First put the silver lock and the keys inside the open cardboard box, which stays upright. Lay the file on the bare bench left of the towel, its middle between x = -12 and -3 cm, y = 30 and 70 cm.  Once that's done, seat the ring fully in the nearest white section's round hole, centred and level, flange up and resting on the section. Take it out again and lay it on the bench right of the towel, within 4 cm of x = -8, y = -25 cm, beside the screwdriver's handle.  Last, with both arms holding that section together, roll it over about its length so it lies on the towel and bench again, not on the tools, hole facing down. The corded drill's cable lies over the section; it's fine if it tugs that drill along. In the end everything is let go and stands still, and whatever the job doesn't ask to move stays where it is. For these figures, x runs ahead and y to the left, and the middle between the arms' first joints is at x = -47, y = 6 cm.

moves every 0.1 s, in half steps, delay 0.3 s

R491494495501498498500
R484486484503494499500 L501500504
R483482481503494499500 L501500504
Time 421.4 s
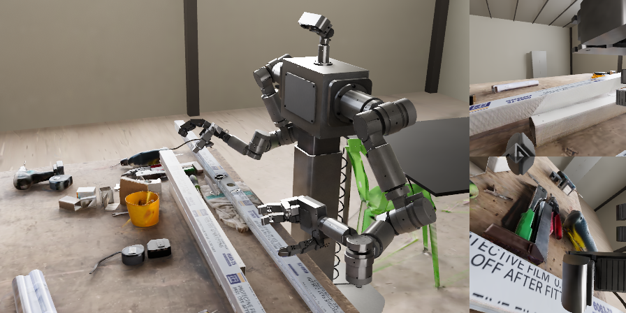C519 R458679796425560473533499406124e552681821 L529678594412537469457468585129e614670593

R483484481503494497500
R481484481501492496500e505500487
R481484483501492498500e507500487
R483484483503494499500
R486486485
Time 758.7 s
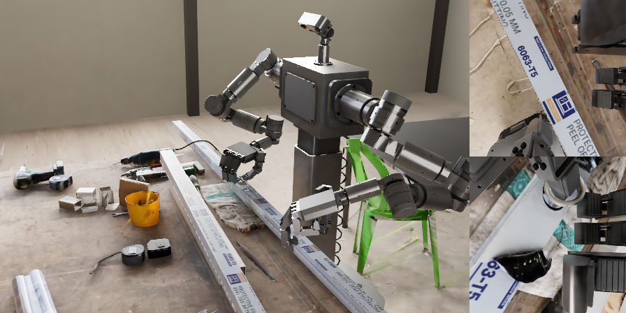C519 R505694728492597477591516539008e489648815 L556685600525595516412529463072e665657612

R498486499
hold
hold
hold
hold
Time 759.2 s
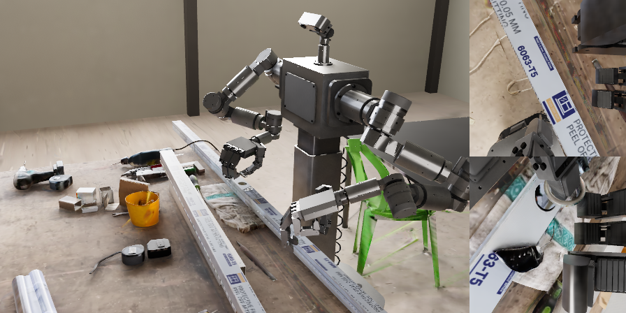C519 R505689728492597477591516539008e488646814 L556685600525595516412529463072e665657612

R494500511
R490498522500504500500
R487496525501506503500
R487496525501506503500
R487496525501506503500
R490498518
R490498518500504500500
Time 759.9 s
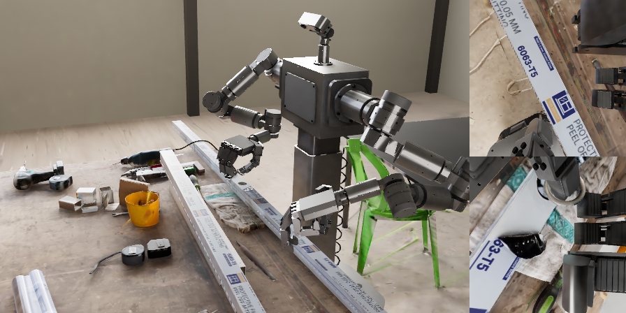C519 R502688732490597477592517536008e487645817 L556685600525595516412529463072e665657612

R488496523500506500500
R487496525501506503500
R487496525501506503500
R488496523500506500500
R490498518
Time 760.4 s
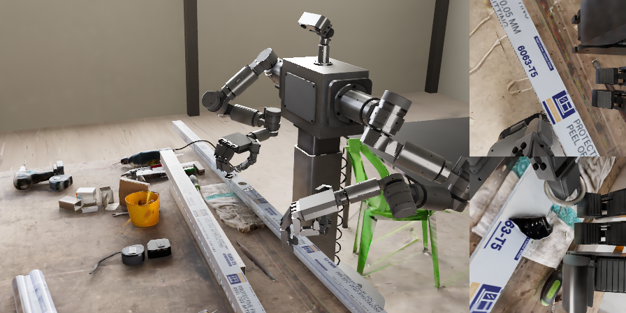C519 R499687737488597479593518532008e487645820 L556685600525595516412529463072e665657612

R490498518501504503500
R488496523501506503500
R487496525502506501500
R487496525502506501500
R487496525501506503500
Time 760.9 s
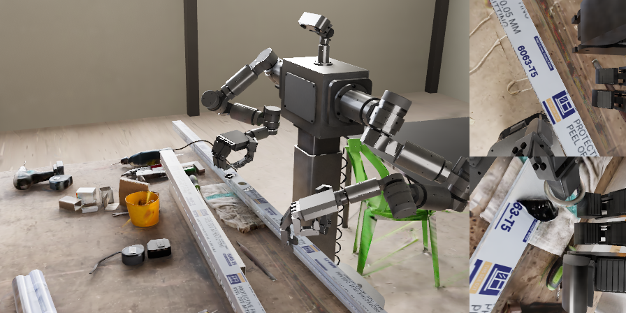C519 R495686743486597480594519528008e486644823 L556685600525595516412529463072e665657612

R490498518
R490498518500504500500
R488496523501506503500
R487496525501506503500
R488496523500506500500
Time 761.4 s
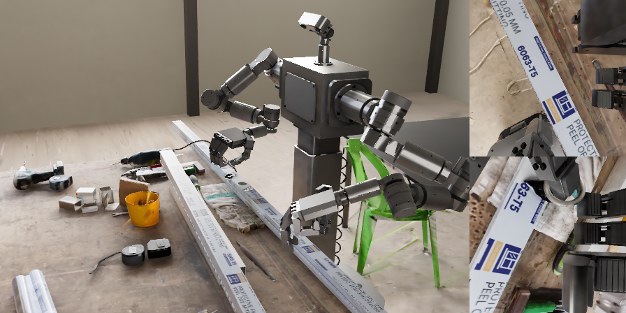C519 R492685749484597482595520523008e486643827 L556685600525595516412529463072e665657612

R487496525502506501500
R491498520
R490498518499504502500
R486498523501506503500
R485498524501508503500
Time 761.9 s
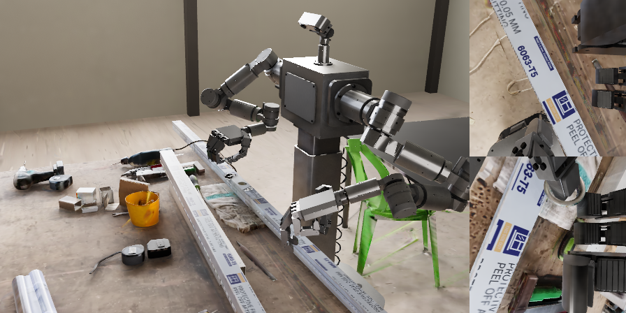C519 R490685755482597484596521519008e486642830 L556685600525595516412529463072e665657612

R485498524501506503500
R485498524501506503500
R490498518
R488500515500506500500
R483504517501508503500
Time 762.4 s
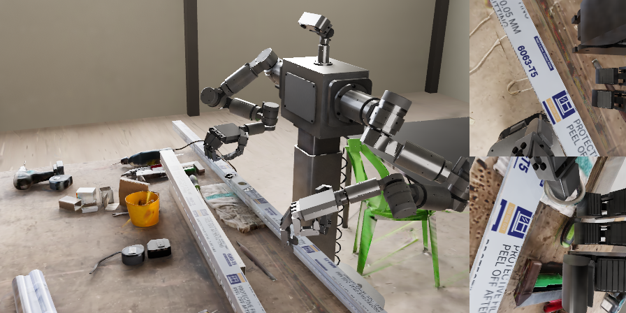C519 R486684760479597485596523514008e486641833 L556685600525595516412529463072e665657612

R480504521501508503500
R478504520501508503500
R478504520501510503500
R487502514502508501500
R484506509502506501500
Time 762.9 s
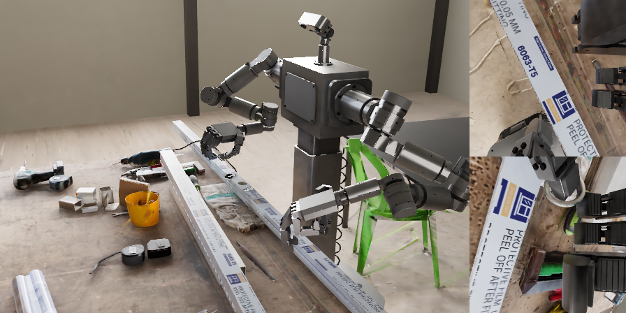C519 R482684766477596488597524508008e486640836 L556685600525595516412529463072e665657612

R480510510501508503500
R476512513503510503500
R477512511501510503500
R477512511501510503500
R482508509501508503500
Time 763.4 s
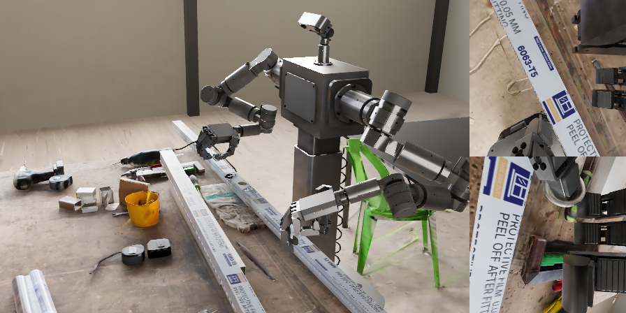C519 R477686769474596491596526501008e486640837 L556685600525595516412529463072e665657612

R483510505501508503500
R480514503501508503500
R480514503501508503500
R482512504501508503500
R482512504501508503500e509512503
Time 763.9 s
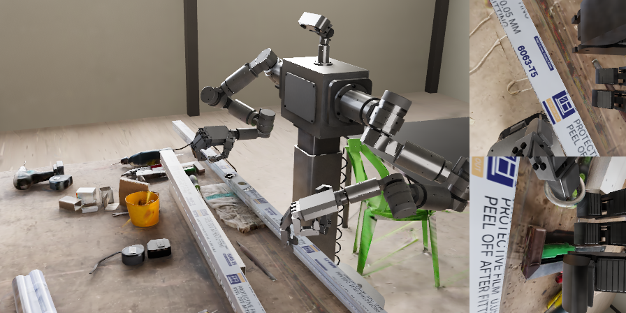C519 R471689772471595495595529493008e487641837 L556685600525595516412529463072e665657612

R484510503502508501500e509510505
R489508502
R489508502501504503500
R489508502501506503500
R489508502
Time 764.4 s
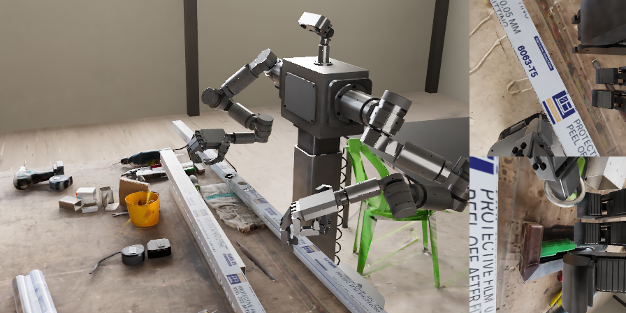C519 R467692773469595498594530487008e489644836 L556685600525595516412529463072e665657612

R491506501500504500500
R491506501
R491504501501504503500
R493504502
R496504501
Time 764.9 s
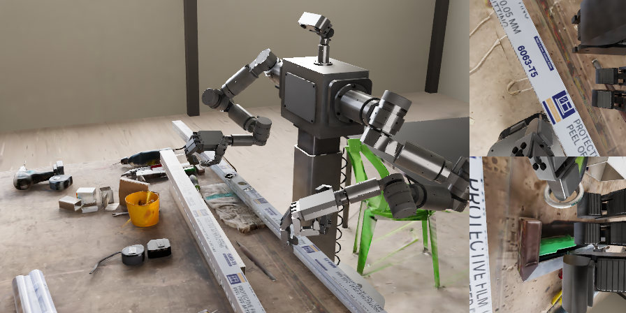C519 R463694774468595500593532483008e489645836 L556685600525595516412529463072e665657612

R496504501500502500500
R494504500
R494504500500502500500
R496502501
R497502501500502500500
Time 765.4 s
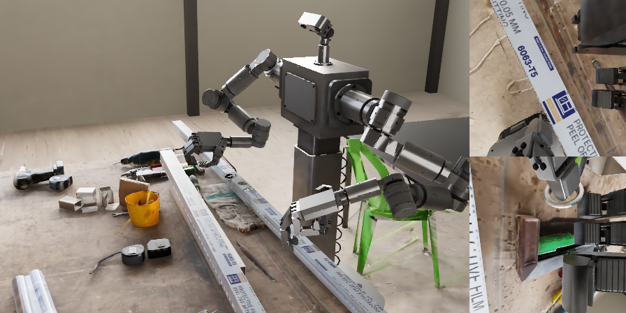C519 R462695774467594502593533481008e489645835 L556685600525595516412529463072e665657612

R497504501
R496504501502502501500
R496502501
R496502501500502500500
R496502501
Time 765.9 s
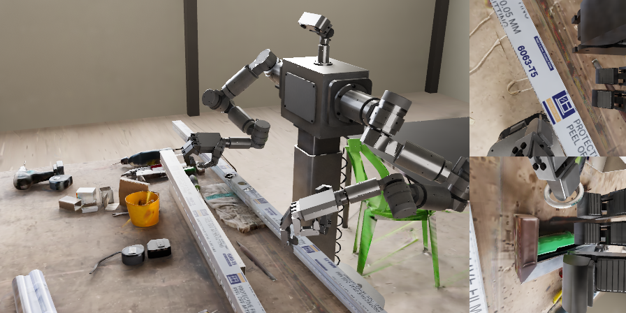C519 R461696774467594502592533480008e490646835 L556685600525595516412529463072e665657612

R496502501499502502500
R497504501
R497504501
R498502499500502500500
hold
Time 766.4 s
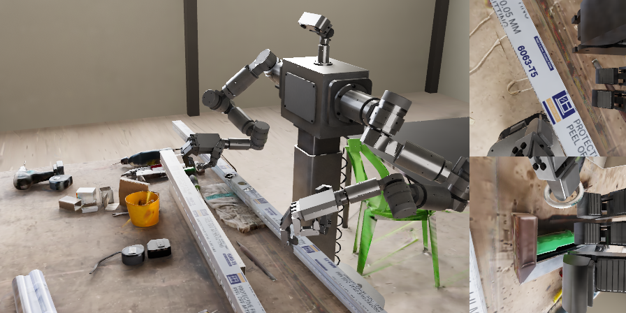C519 R459696774466594503592534479008e490646834 L556685600525595516412529463072e665657612

hold
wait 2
R504508499
R510516497
R512518496
R508514496
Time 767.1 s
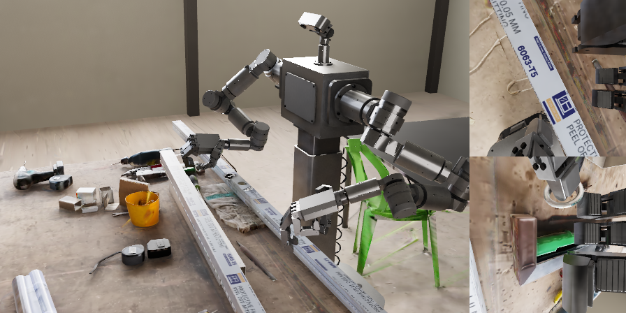C519 R459697774466594503591534478008e490647834 L556685600525595516412529463072e665657612

R507512498
R507512498
R508512496
R507510498
R507510498
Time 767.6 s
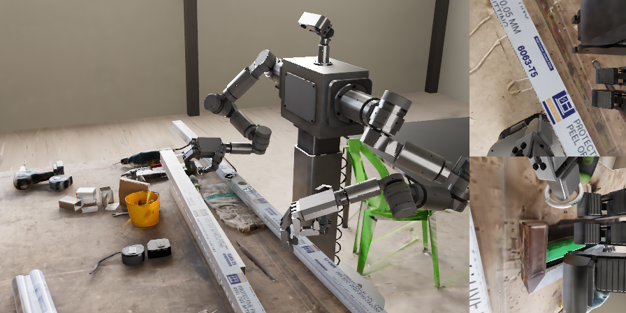C519 R461701774466594503591534477008e492650832 L556685600525595516412529463072e665657612

R505508498
R503508499
R500508500
R500508500
R497504501
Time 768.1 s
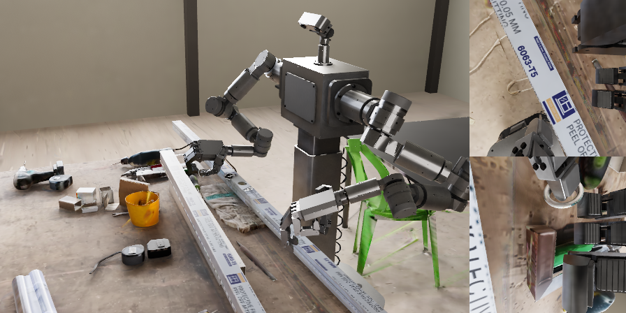C519 R463703773466594503591534477008e494652831 L556685600525595516412529463072e665657612

R496502501
R496502501
R497502501
R497502501
R496502501
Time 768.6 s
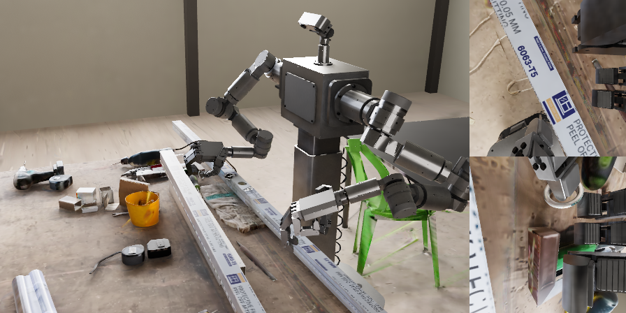C519 R463705773466594503591534477008e494653831 L556685600525595516412529463072e665657612

R496502501
R497502503
hold
R497502501
R496502501
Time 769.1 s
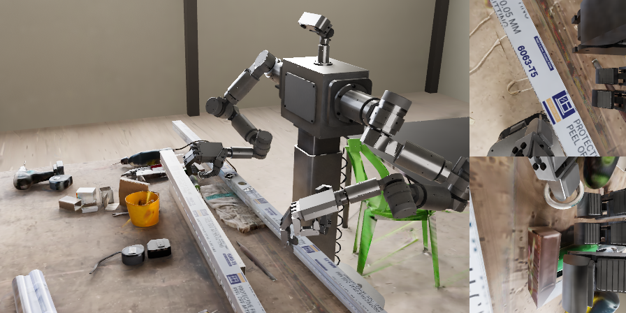C519 R462706773466594503592533478008e494652831 L556685600525595516412529463072e665657612

R496502501
R496502501
hold
R497498501500500500512
R498496499500500500512
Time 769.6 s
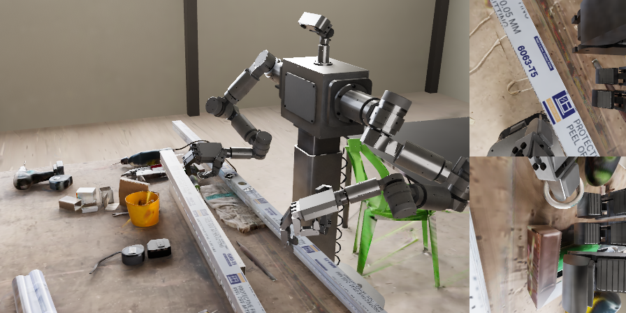C519 R461706774466594503592533478009e494652832 L556685600525595516412529463072e665657612

R498498499500500500506
hold
hold
hold
R500496500500500500512
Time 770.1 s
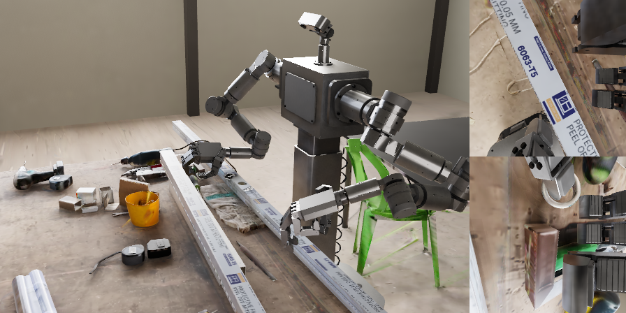C519 R461706774466594503592534478018e494652832 L556685600525595516412529463072e665657612

R498492499500500500512
R500490500500500500512
R500488500500500500508
R500488500500500500509
R498490499500500500506
R498482499500500500508
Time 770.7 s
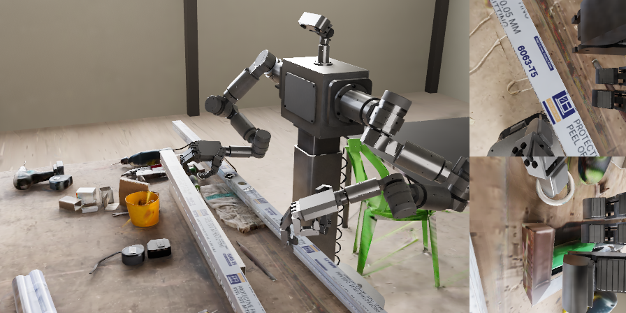C519 R461704773466594503592533478032e493651832 L556685600525595516412529463072e665657612

R500474500500500500507
R500470500
R498472499
R497474501
R497474501500500500506
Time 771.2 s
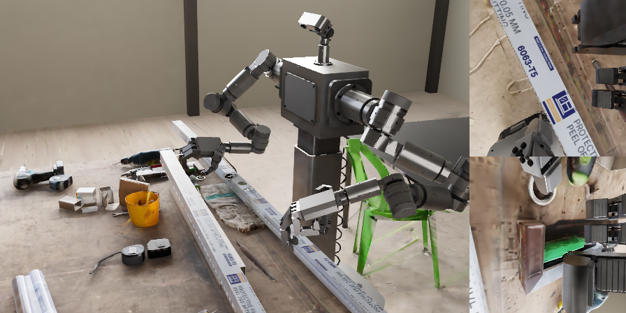C519 R461699773467594503592533478044e491649833 L556685600525595516412529463072e665657612

R500472500500500500506
R500472500
R498472499
R498474499
R500486500
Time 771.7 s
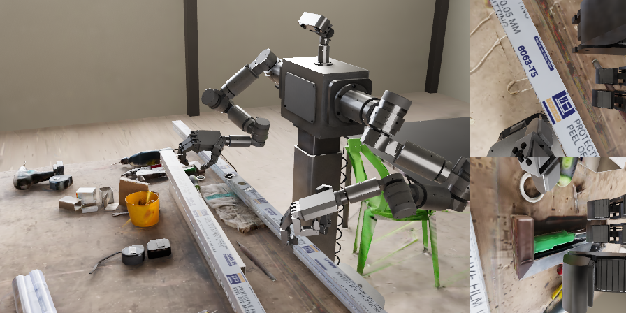C519 R460693773467594503592533478048e489645834 L556685600525595516412529463072e665657612

Re506504508
Re506504508
hold
hold
hold
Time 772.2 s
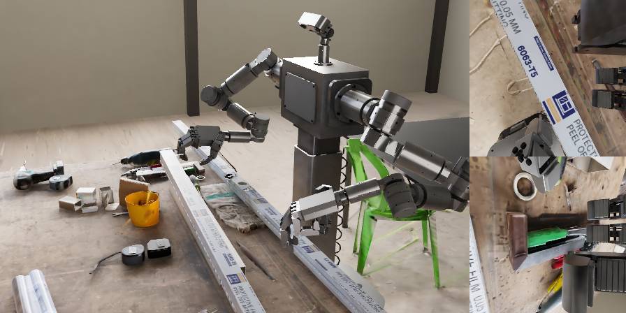C519 R460688773466594503591534478049e488643835 L556685600525595516412529463072e665657612

R511500504500496494506 L500502500
R523500508500492487506
R524500510501492485500 L500502500
R524498510500492487500 L500504500
R516498508501494492500
R516500508501494492506
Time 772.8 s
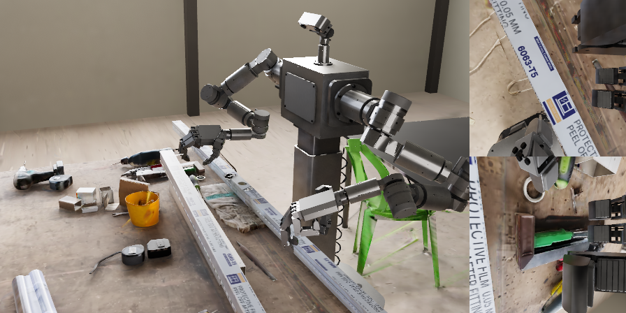C519 R463688774472596502594528481053e488642837 L556685600525595516412529463072e665657612

R523500508500492487506 L500502500
R526498509499492485500 L500504500
R526498511499492485500 L500504500
R514500507501494492500
R514500507501494492505 L498502499
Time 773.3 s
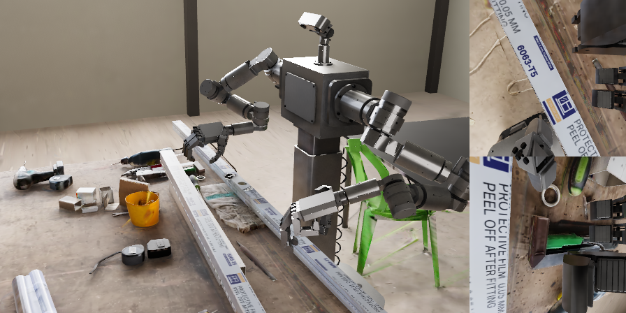C519 R469688776482598500598517488058e487637843 L556686601525596515412529463072e665657612

R523500508500492487505 L498504499
R526498511501492485500
R524498510500492487500 L500504500
R514500507499494491500
R514500507501494492506 Le506492496
